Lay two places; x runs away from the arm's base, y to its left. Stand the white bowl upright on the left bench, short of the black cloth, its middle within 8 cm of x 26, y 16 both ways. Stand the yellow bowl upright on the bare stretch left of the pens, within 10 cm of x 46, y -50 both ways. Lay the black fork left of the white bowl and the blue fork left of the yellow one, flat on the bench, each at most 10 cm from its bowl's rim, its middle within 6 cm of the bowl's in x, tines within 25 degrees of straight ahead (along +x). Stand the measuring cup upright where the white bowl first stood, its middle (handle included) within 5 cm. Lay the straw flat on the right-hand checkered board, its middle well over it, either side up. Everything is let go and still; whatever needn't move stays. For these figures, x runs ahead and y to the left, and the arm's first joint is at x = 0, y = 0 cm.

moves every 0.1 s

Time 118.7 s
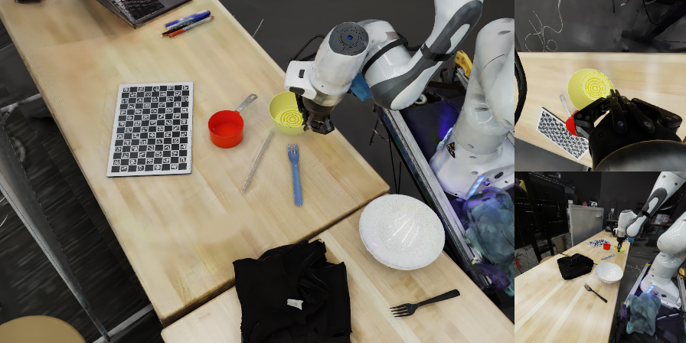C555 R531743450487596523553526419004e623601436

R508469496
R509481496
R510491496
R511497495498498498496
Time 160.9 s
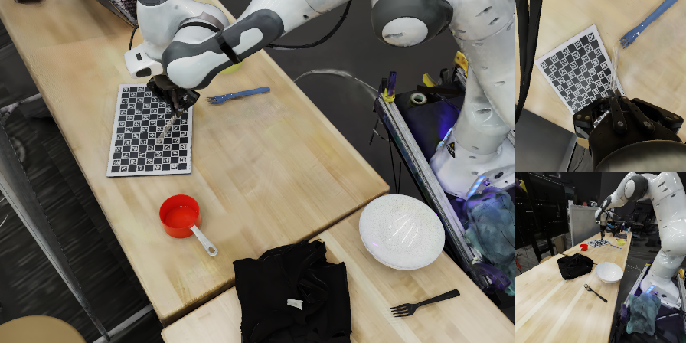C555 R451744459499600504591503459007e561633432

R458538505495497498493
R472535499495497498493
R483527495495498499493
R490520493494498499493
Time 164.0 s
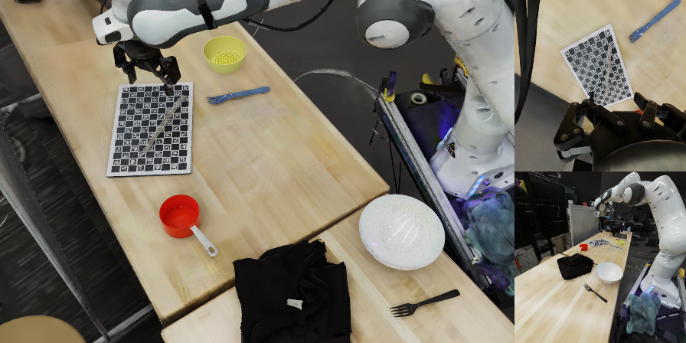C555 R441722458499600497593500463088e558637436

R505501507504502498500
R504501508504502498500
R503501506503502499500
R502500503502502499500
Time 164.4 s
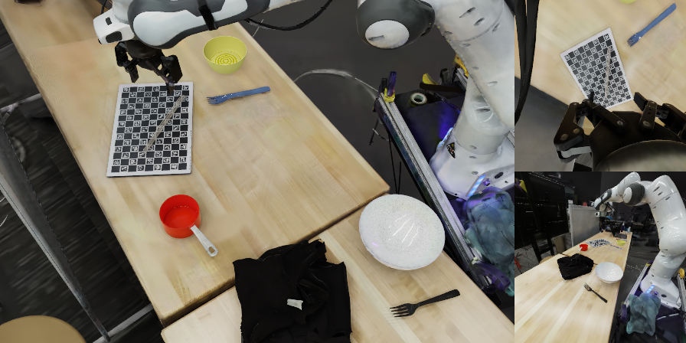C555 R442723460500600499593500462088e558636436

hold
hold
hold
hold
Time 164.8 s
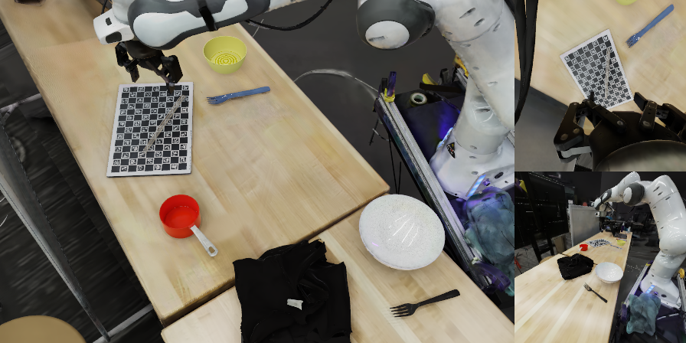C555 R442722460500600500592500461088e558636436

hold
hold
hold
hold
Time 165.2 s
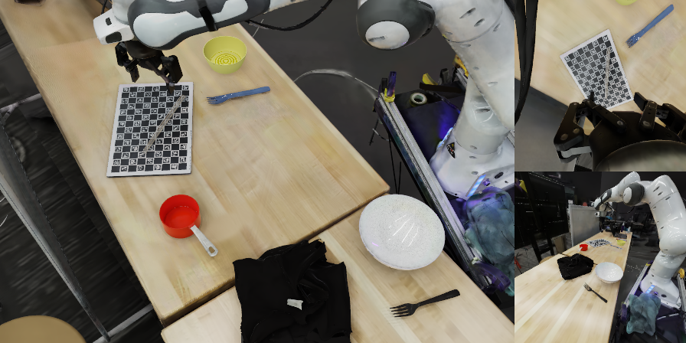C555 R442722460500600500592500461088e558636436

hold
hold
hold
hold
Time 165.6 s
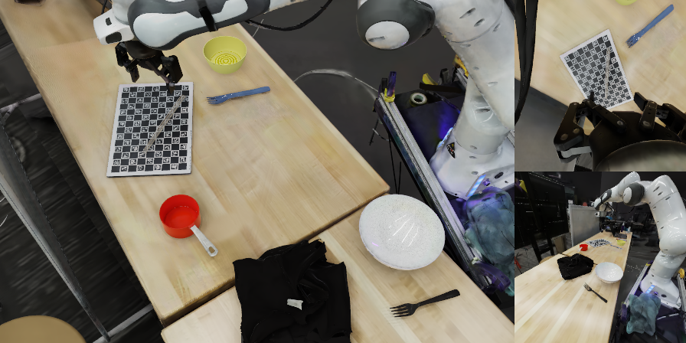C555 R442723460501600500592500461088e558637436

hold
hold
hold
hold
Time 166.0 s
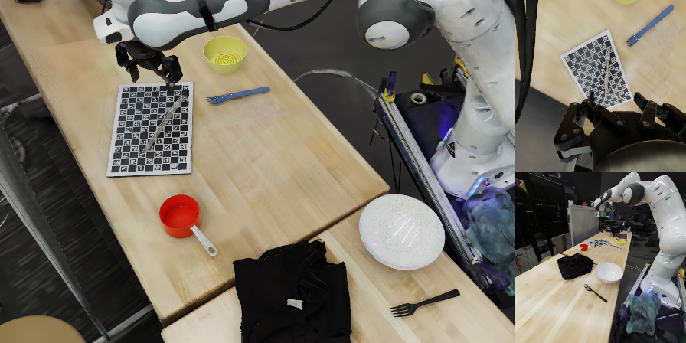C555 R442723460501600500592500461088e558637436

done
